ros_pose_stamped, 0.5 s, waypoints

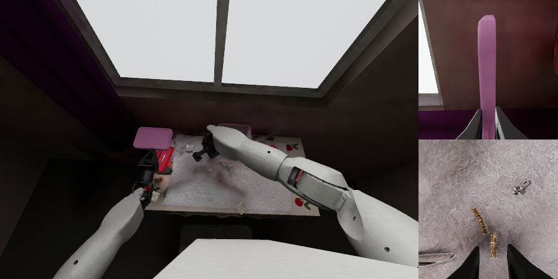R 516 43 19, -5 -2 -100, 82 57 -5, 24. L 477 322 147, 100 -5 -1, -1 0 -100, 11. Base. Head 0 62. Camera 160 60 878, 47 0 -89, 1 -100 1
right_pose: {position: {x: 0.5161, y: 0.0426, z: 0.0193}, orientation: {x: -0.462, y: -0.886, z: 0.021, w: 0.017}}
right_gripper: {position: 0.0242}
left_pose: {position: {x: 0.4771, y: 0.3216, z: 0.1466}, orientation: {x: -0.488, y: 0.516, z: -0.511, w: 0.484}}
left_gripper: {position: 0.0115}
base: {forward: 0.0000, left: 0.0000, turn_left: 0.000}
head: {pan: -0.001, tilt: 1.077}

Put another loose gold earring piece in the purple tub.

right_pose: {position: {x: 0.5163, y: 0.0437, z: 0.0108}, orientation: {x: -0.462, y: -0.886, z: 0.022, w: 0.018}}
right_gripper: {position: 0.0234}
left_pose: {position: {x: 0.4772, y: 0.3215, z: 0.1466}, orientation: {x: -0.487, y: 0.517, z: -0.511, w: 0.485}}
left_gripper: {position: 0.0000}
head: {pan: 0.000, tilt: 1.076}
